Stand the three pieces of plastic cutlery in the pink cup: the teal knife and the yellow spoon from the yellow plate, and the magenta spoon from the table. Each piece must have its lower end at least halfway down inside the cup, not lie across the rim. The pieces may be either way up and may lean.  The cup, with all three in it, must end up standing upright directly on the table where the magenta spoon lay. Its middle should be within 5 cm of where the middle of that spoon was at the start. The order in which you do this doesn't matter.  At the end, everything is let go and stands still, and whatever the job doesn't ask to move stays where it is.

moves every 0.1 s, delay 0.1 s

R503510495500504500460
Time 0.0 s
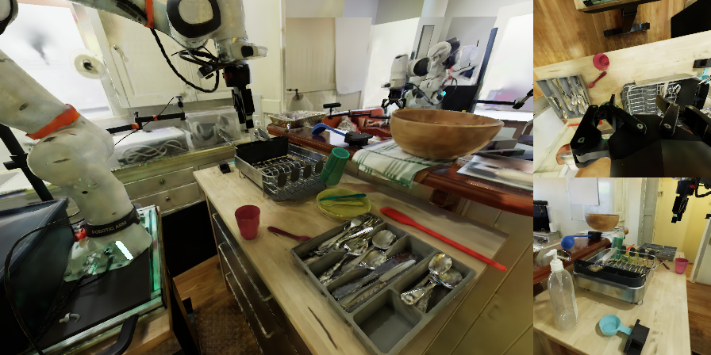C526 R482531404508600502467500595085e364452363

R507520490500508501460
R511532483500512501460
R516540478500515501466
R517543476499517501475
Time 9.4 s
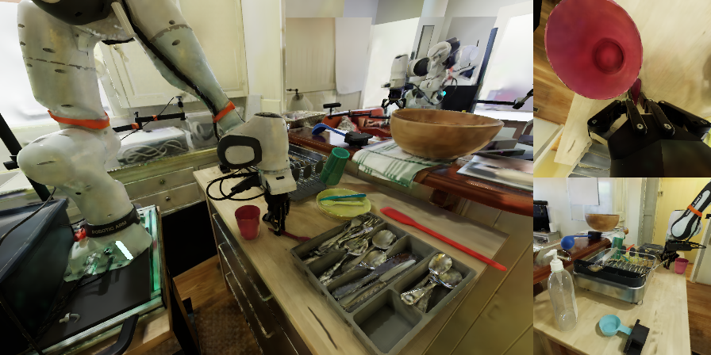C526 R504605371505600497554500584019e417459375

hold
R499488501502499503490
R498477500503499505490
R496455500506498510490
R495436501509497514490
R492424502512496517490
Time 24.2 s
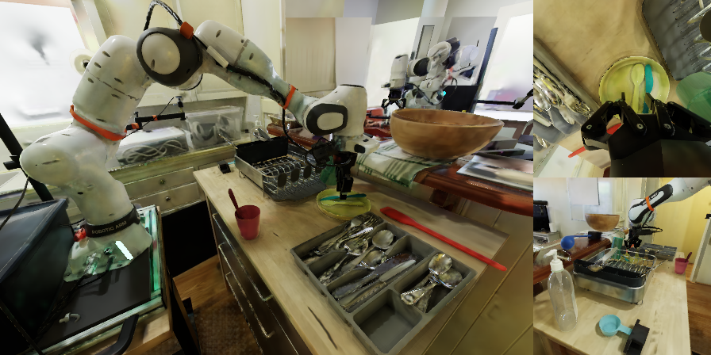C526 R561593401504600503512497599045e445487386

R505511501496497499500
R504511501496497499500
R504510501496497499500
R504510501496497499500
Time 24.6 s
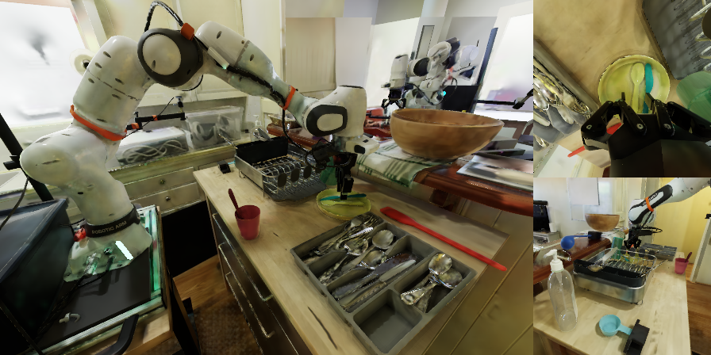C526 R561594401505600503511497599045e446487386

R504510502496498500500
R504507501
R505503500
R505500498
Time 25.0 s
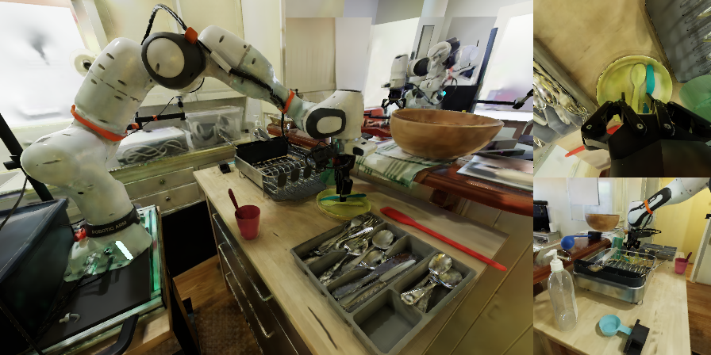C526 R561597402505600500509500600045e446488387

R504498497
R502498497
R499498499
R498499500
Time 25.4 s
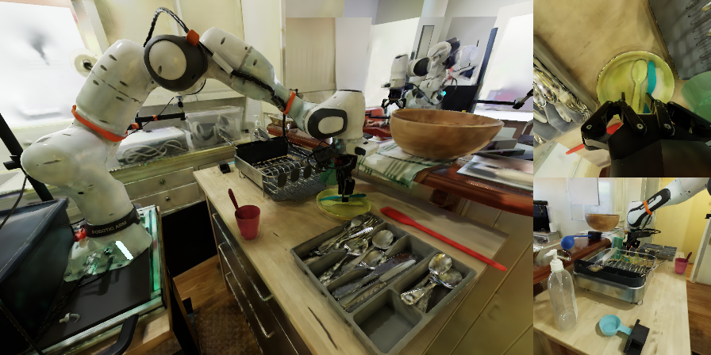C526 R563596401506600499509501600045e447489387

R497500501
R497500501
R497500500
R498500500
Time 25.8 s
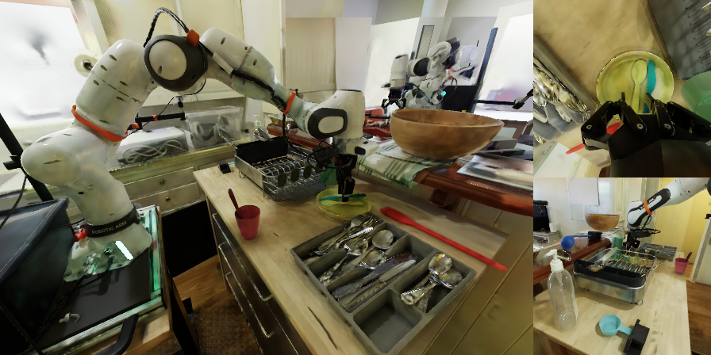C526 R563596401506600499509501600045e447489387

hold
hold
hold
hold
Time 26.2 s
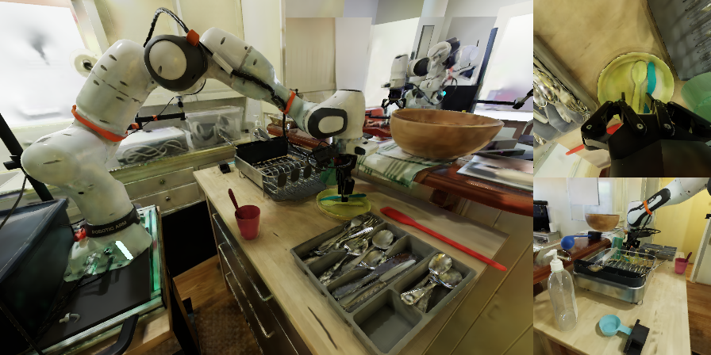C526 R562596401505600499509501600045e447489387

R500503500
R500506500501501500500
R500506500
R501508500
R501509500501502499500
R502510500
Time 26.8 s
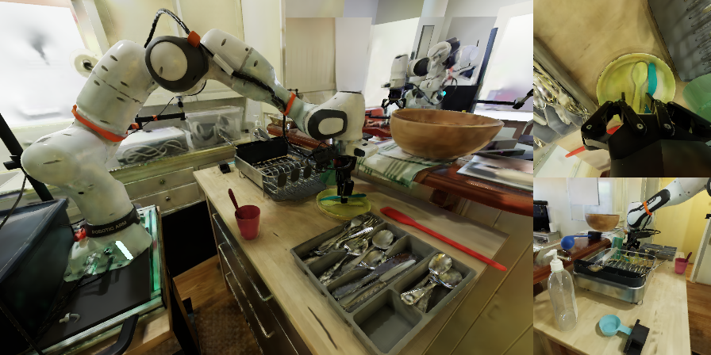C526 R562598401504600498510501600045e447490387

R503511500
R504510501501502498500
R505507501
R505504502
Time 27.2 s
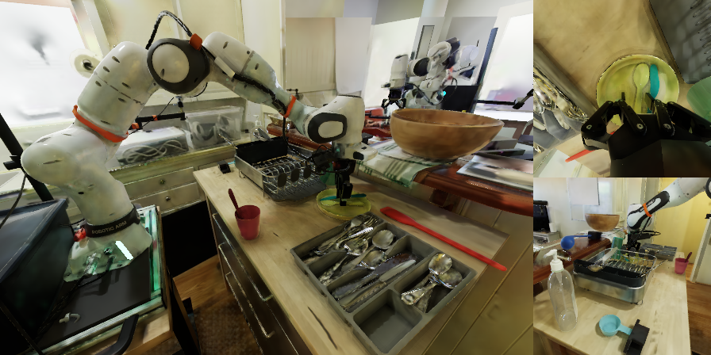C526 R561600401503600498511502599045e448491388

R506502502
R506501502
R504502502
R502502501
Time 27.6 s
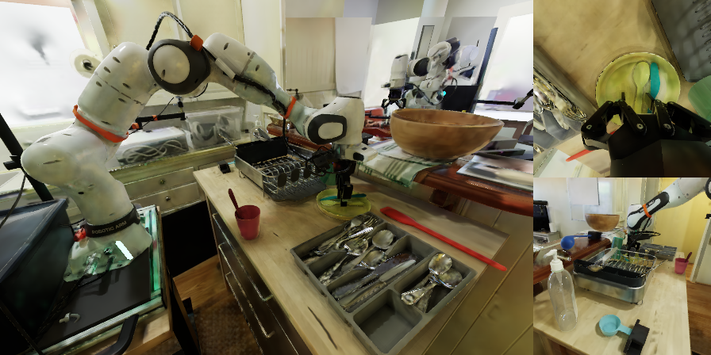C526 R562601401505600498512501599045e448491388

R500502501
hold
hold
hold
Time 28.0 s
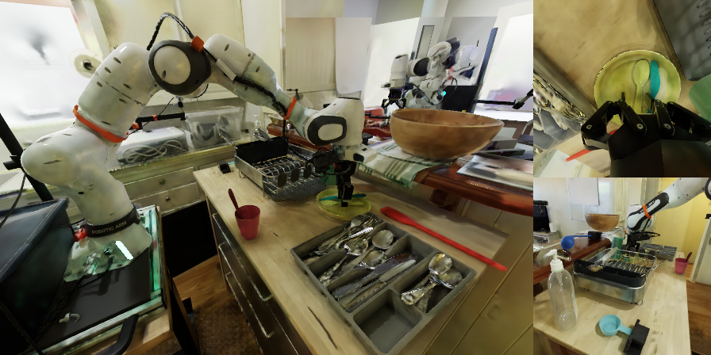C526 R563601401506600499512501599045e448492388

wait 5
R499501500
R499502500
R499505500
R500507501
R500507501
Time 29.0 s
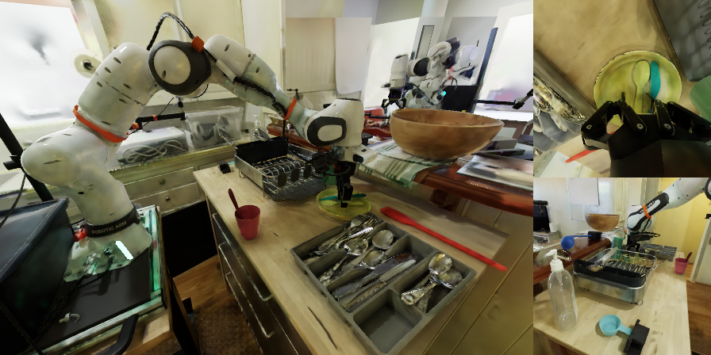C526 R562602401505600499513500599045e448492388

R501508501
R501509502
R502508502
R502506502
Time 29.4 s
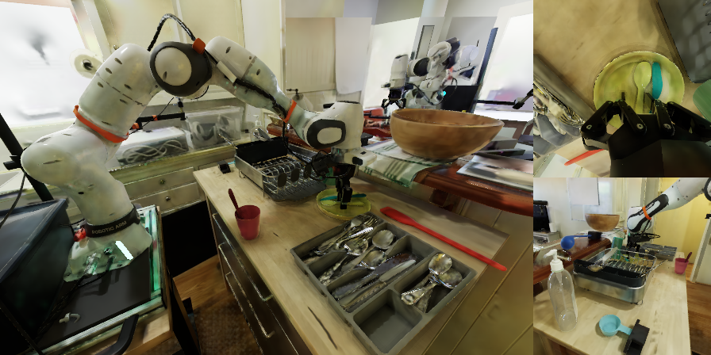C526 R562604401505600499513501599045e449492388

R502503502
R502502502
R502501502
R502501502
R502501502
R502500502500500500489
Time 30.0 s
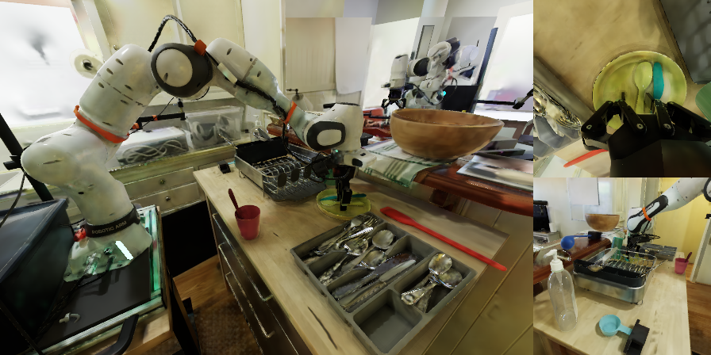C526 R562605401505600499513501599045e449493388

R502499502500500500489
R502498502500500500481
R501498501500500500490
R500499500500500500467
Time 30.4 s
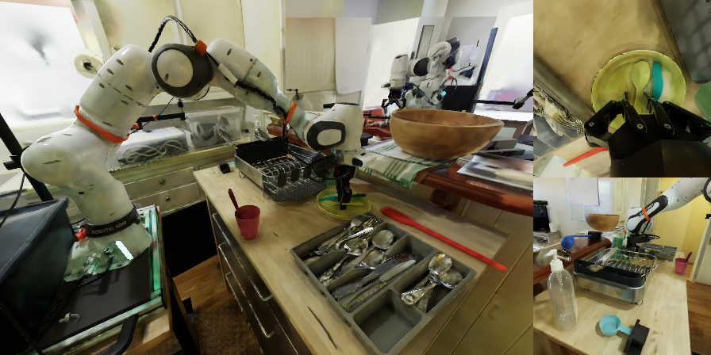C526 R563605401506600499513501599033e449493388

R499500500500500501475
R499500499500500501476
R499500499500500501485
R499500499500500501485
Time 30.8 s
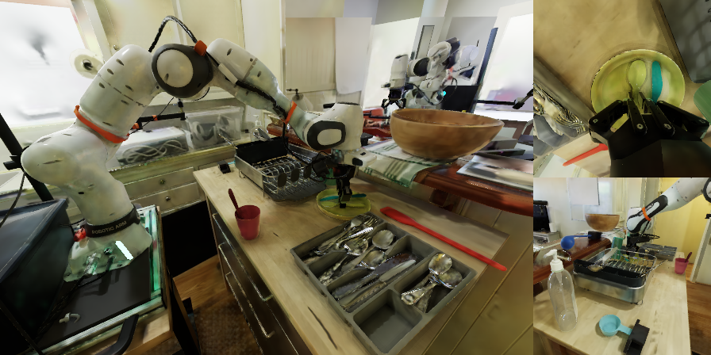C526 R563605401506600499513500599015e449493388

R499500499500500501485
hold
hold
hold
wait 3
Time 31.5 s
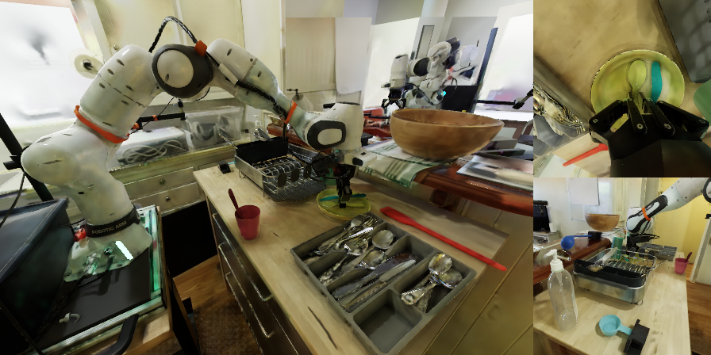C526 R563605401505600499513501599015e449493388

hold
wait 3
R496489498501500503490
R492477496501501506490
R486455493502502512490
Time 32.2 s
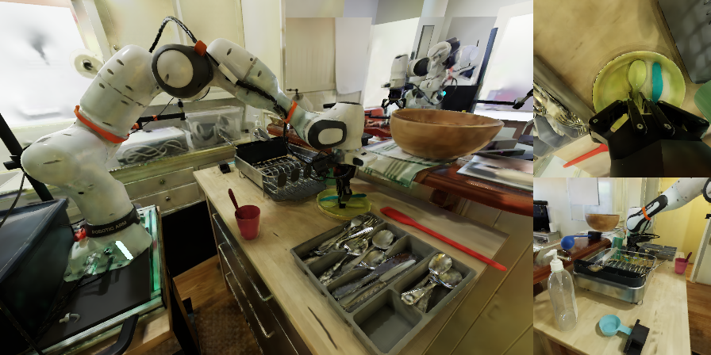C526 R562605401504600499513501599015e449493388

R481435491503502516490
R474422489504502519490
R469417488505503521490
R460425487505503522490
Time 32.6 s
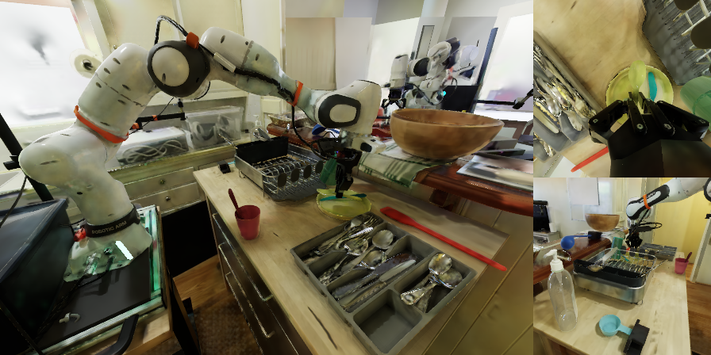C526 R555588397485599501515502599015e449492385

R454435486505503523490
R453455488504503521490
R455471490504503519490
R456481492503503517490
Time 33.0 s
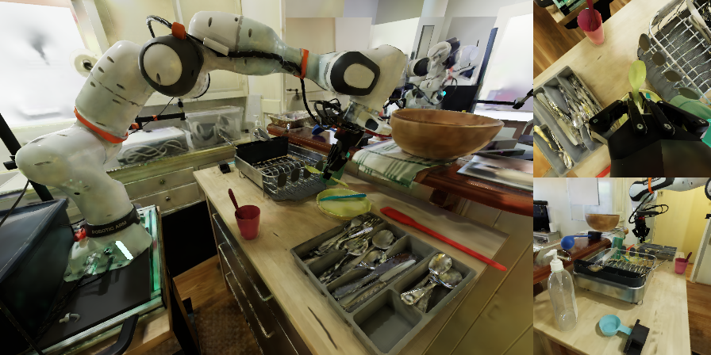C526 R541569392462592507518501598015e450492380

R468489495502502512490
R466490495502503511490
R461490494502503512490
R454489493503504514490
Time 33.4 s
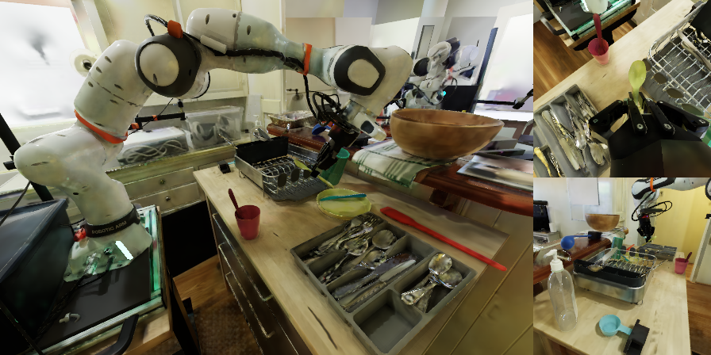C526 R530566390448585510519500598015e450491377

R459490494502503512490
R457489493502503512490
R453489492503504513490
R447488492503504515490
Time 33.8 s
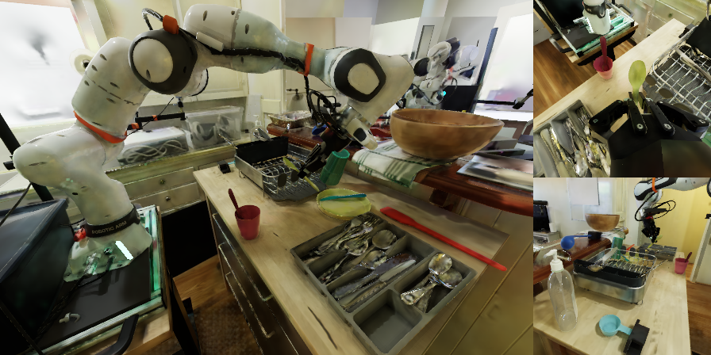C526 R520564387437577513521500598015e449490376

R456490493502504512490
R455490492502504512490
R452490492503504513490
R446490491503504515490
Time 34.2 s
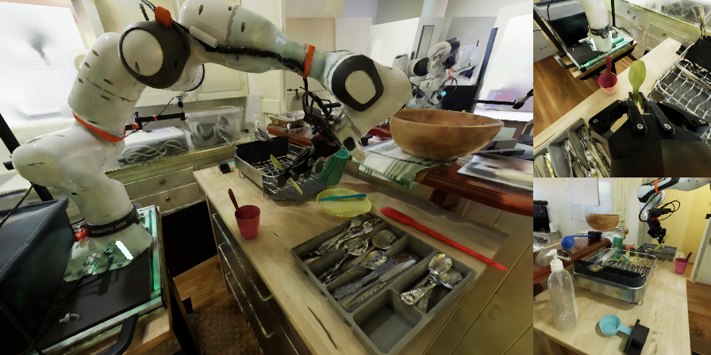C526 R510563385428568517523500597015e447487374

R456491493502504511490
R455492492502504511490
R452491492502504512490
R448491491503504514490
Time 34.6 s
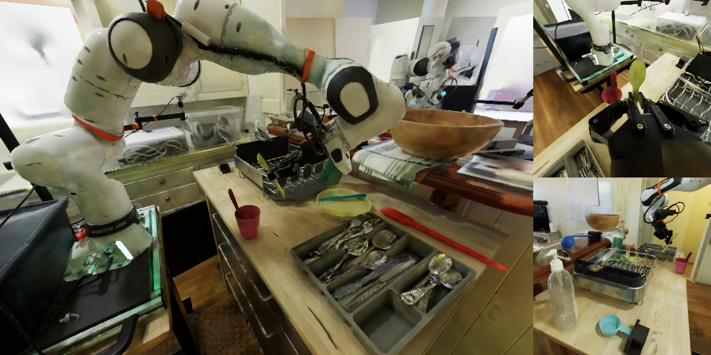C526 R497561382419555521525500597015e445484371

R456493492502504511490
R460494493502504510490
R464494494501503508490
R467493495501503507490
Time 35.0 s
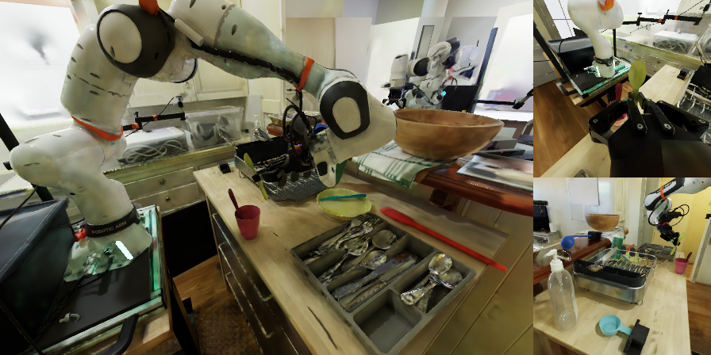C526 R487561379414544525527499596015e444482370

R470494496500503506490
R474494496499503505490
R477494496499502504490
R479494496499502503490
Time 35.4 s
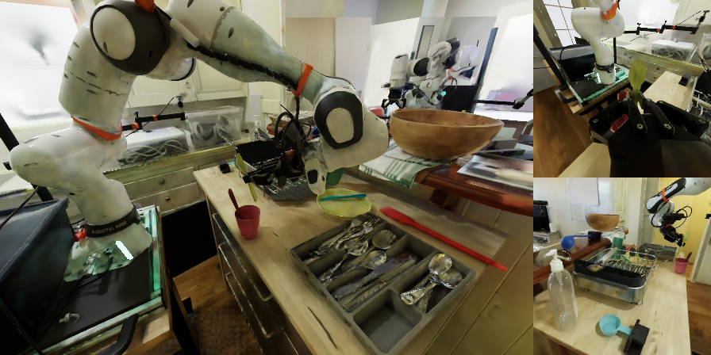C526 R481560378411536527528499596015e443481369

R480494496499502503490
R481494496499502503490
R481495496498502503490
R484495497498502502490
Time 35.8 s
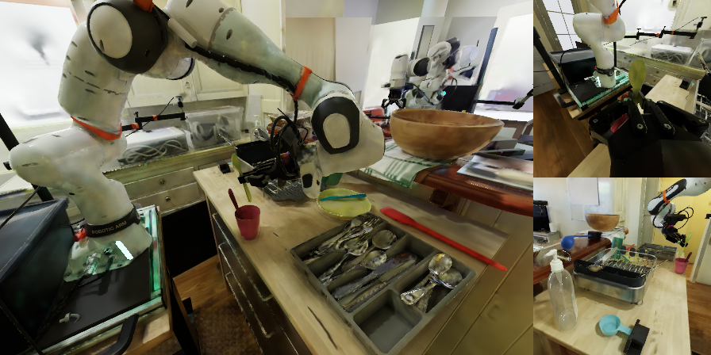C526 R477560377409532528529499596015e443480368

R487495498
R489495498
R490495499497501499490
R491495499497501499490
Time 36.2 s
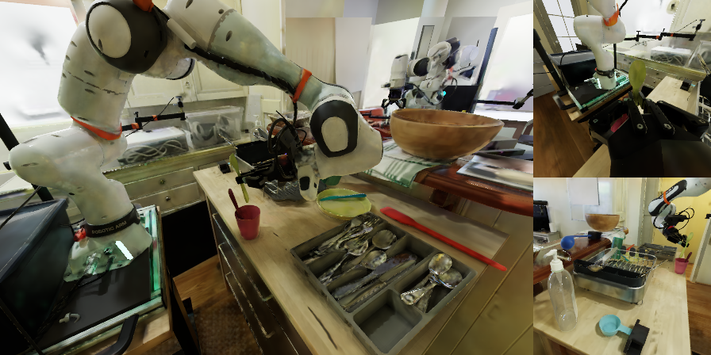C526 R475560377409530528529499596015e442480368

R491495499497501499490
R492497499497501499490
R494499499497501499490
R497502500
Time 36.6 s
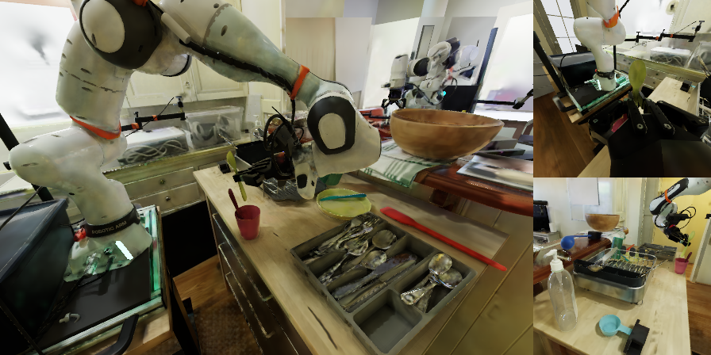C526 R474558376409530529530499595015e441479368

R499504501
R501505501
R501504501
R502502499
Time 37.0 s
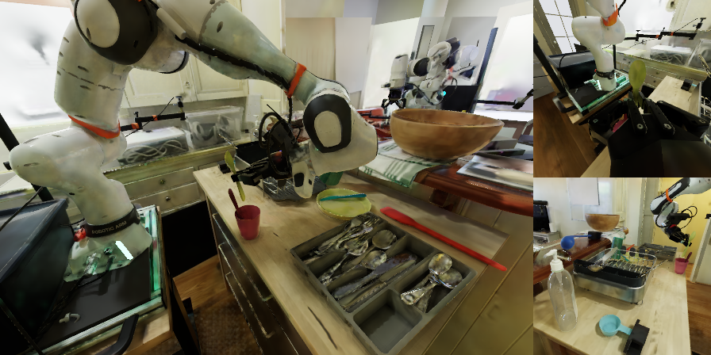C526 R473558377410531529531500595015e439477368

R502501498
R502500498
R502500498
R502500499
R502500499
R502500499
R502500499
R502500499
R502500499
hold
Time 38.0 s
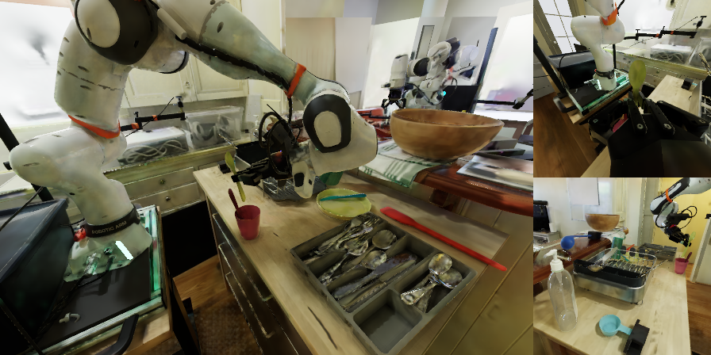C526 R473558377410532529531501595015e439477368

hold
hold
hold
hold
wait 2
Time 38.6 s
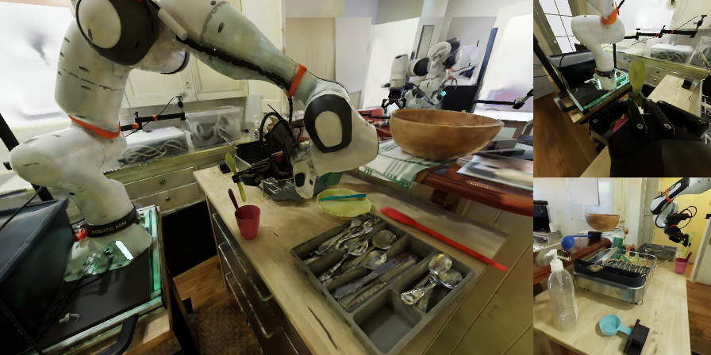C526 R473559377410532529531501595015e440477368

hold
hold
R499498500
hold
hold
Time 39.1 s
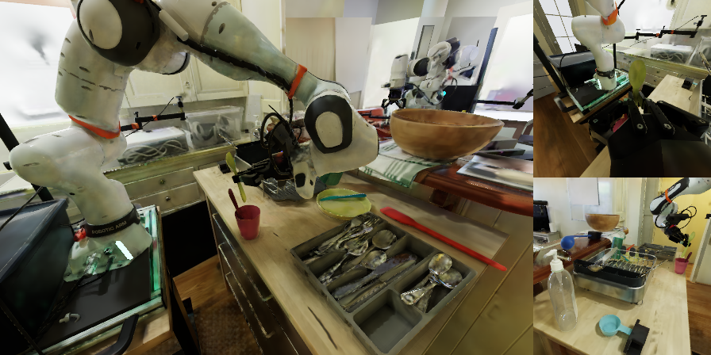C526 R473559377410532529531501595015e440477368

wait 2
R501506500
R502512499
R505524499
R508535498
R508531499
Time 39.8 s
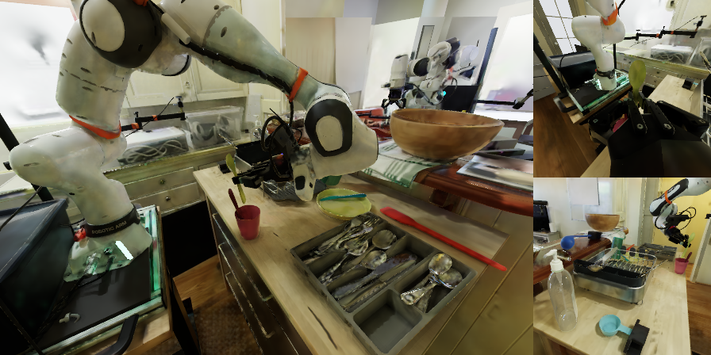C526 R473560376409531529531501595015e441478368

R509533499501500499490
R509531499
R510529498
R508522499
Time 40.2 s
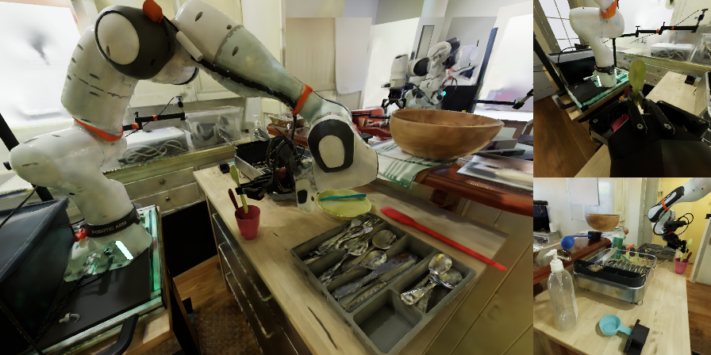C526 R475569376409529529531503595015e445484368

R508520499
R507518499
R507517500502500498490
R506517500
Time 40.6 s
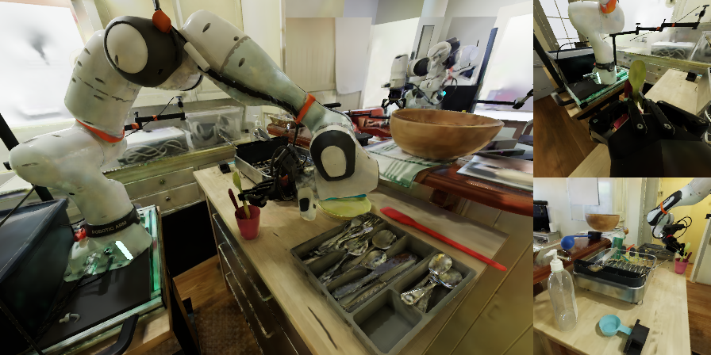C526 R476574376409529529531503595015e447487368

R506517500
R506517500502500497490
R506516500502500497490
R506514500502500497490
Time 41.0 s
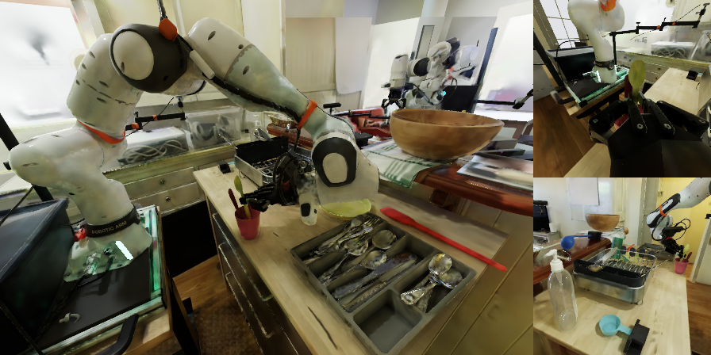C526 R476577376408528528530503595015e449489368

R505511500502500497490
R505508500501500497490
R504507500501500497517
R504506501501500497517
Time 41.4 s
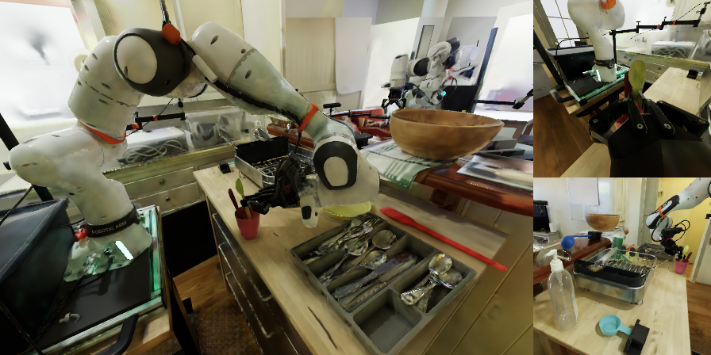C526 R477578376408528528530503595015e449491368

R503506501501500497517
R502505501501500498510
R501504501
R500502501
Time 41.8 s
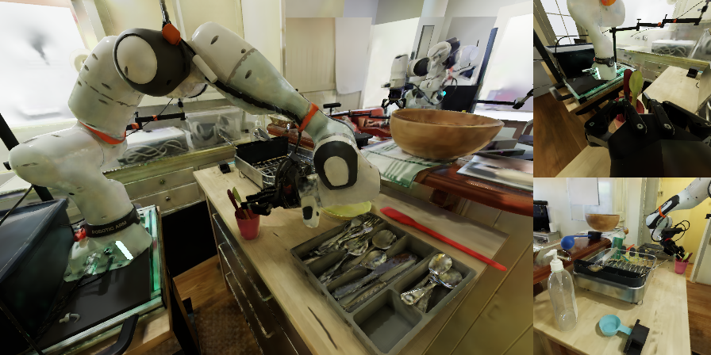C526 R478579376409530528530502595032e450491368

hold
hold
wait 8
R506498502499500496500
R512495503498499492500
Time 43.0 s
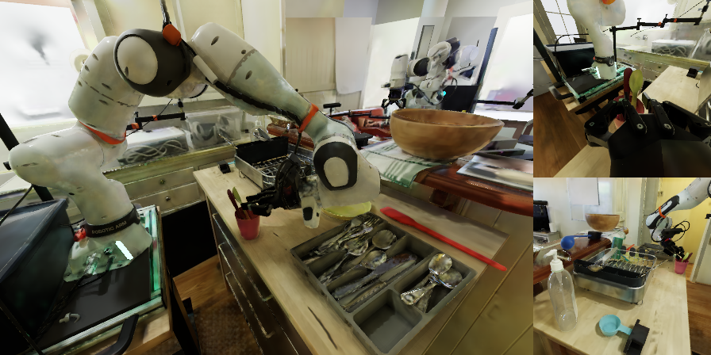C526 R478580375409530528530501595032e450491368

R524490506496497486500
R534483508495495480500
R540477509493494476500
R542474508492493475500
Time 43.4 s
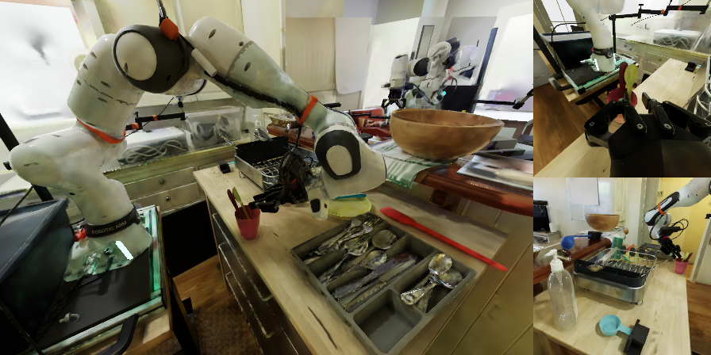C526 R485580377413543526528499596032e448488369

R540476506491492474500
R539480504491492475500
R538485504492492475500
R536489505492492476500
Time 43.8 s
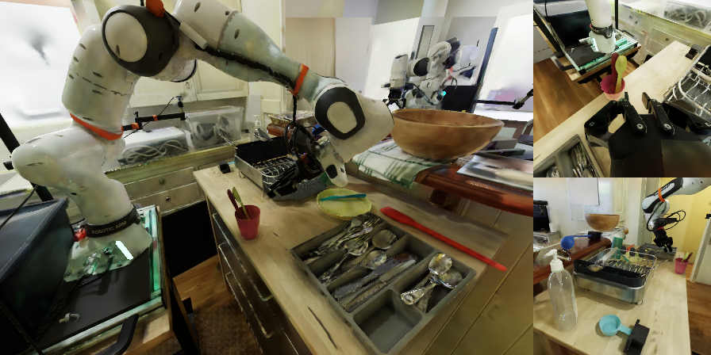C526 R499574381427566518521498598032e443481373

R535493506493492476514
R533495507494491476514
R531498507495490476512
R529500508495489476500
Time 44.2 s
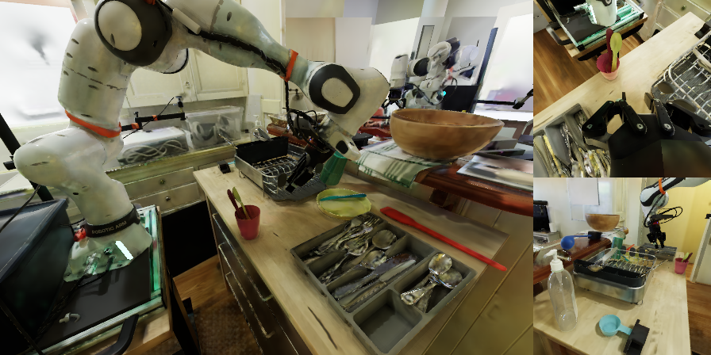C526 R512573384443581510516499599042e439477376

R528503508496488477500
R527506509497487477500
R526509510498486477500
R526512510498486477500
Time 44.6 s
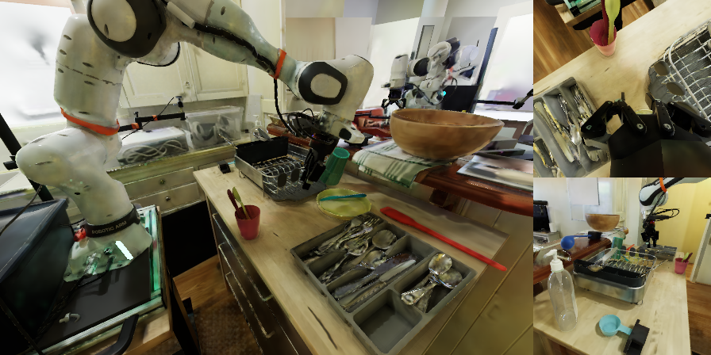C526 R526575389468595503504499600046e434472379

R525514511499486477500
R524515512500485478500
R524516513500485478500
R524516513501485478500
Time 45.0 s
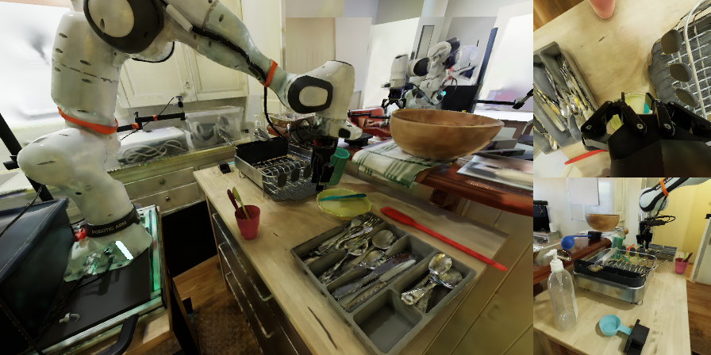C526 R538580395492600501492498600046e432470380

R525516514502485478500
R525516514502485478500
R526516515503485478500
R528518516505485479500
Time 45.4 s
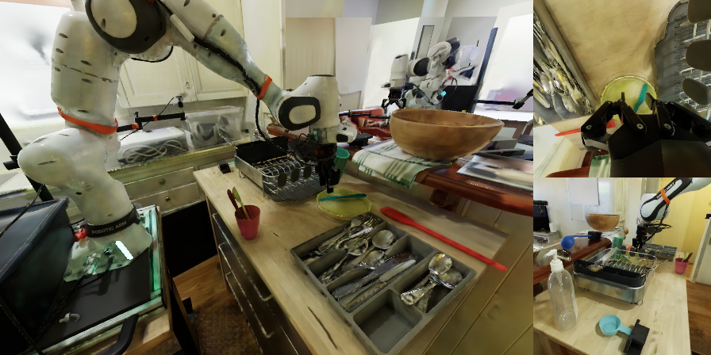C526 R547585400513599504480499598046e432470381

R528519515506486481500
R526519512506488483500
R523517509505489486500
R515512506503492490500
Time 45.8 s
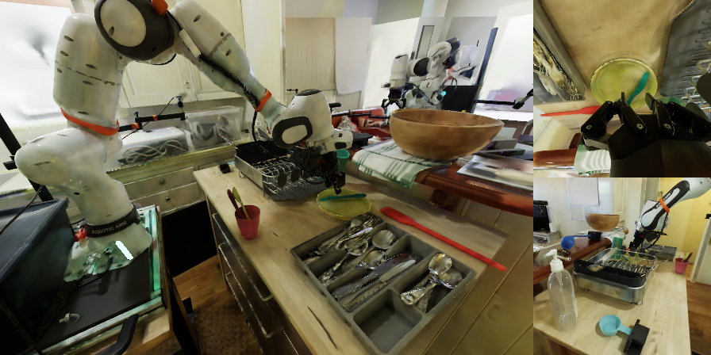C526 R556591405534593512466500594046e435473380

R513509506503493492500
R512507506503494493500
R511506507503494493500
R511506505503495494500
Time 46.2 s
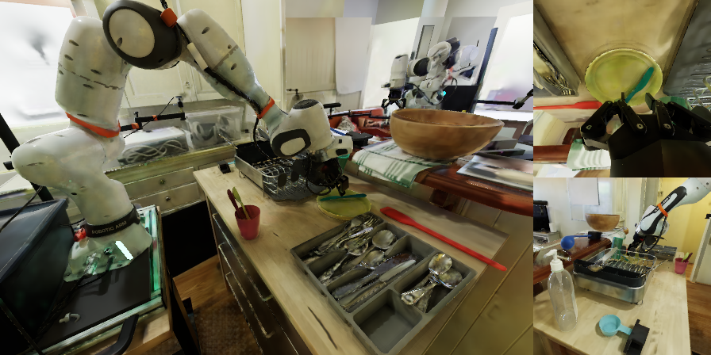C526 R560593407541589518461500592046e438476378

R510506505502495494500
R510506504502496495500
R511506505502496495500
R511506505502496495500
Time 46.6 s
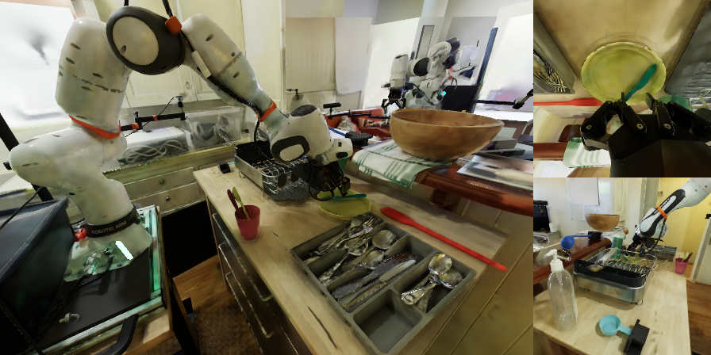C526 R562595409545587521458500591046e440478375

R509504504502496496500
R507503502501497498500
R506502501
R505501501
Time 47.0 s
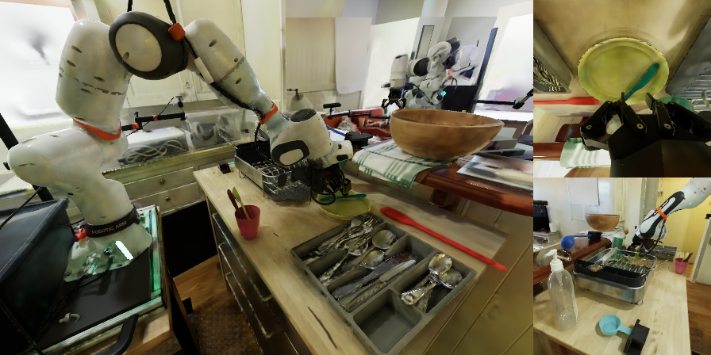C526 R564596409547585523457500590046e442480373

R504501502
R503501501
R502502500
R501501499
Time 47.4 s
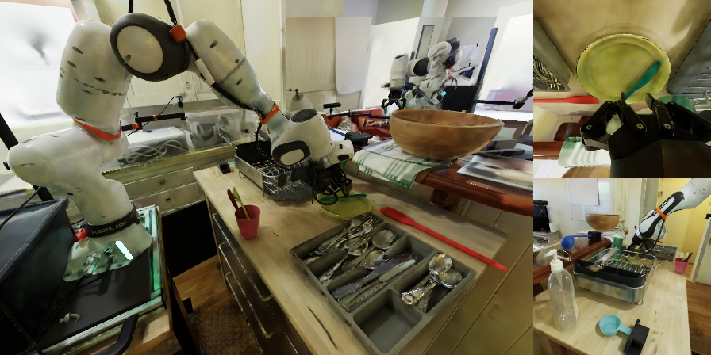C526 R565596410547585524455500589046e442480373

R501501500
hold
hold
hold
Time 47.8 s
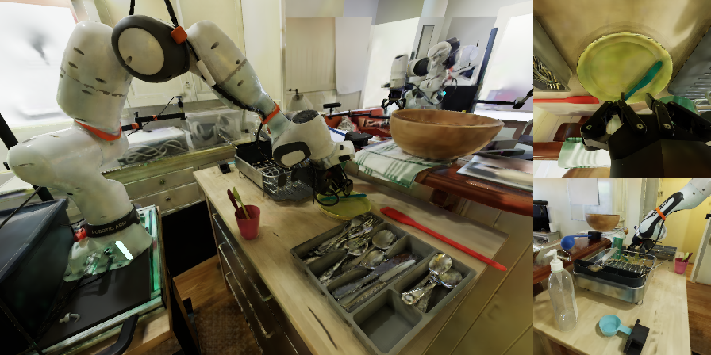C526 R565596410547585524455500589046e443481373

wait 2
R503503502
R508506504500501500500
R511511506
R513514507
R512515506500502500500
R512513504
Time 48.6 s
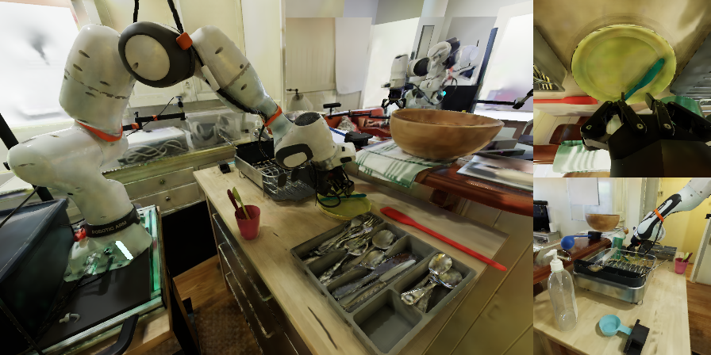C526 R567598411547585525455499589046e445483373

R509509502
R507508500
R505508499
R503509499
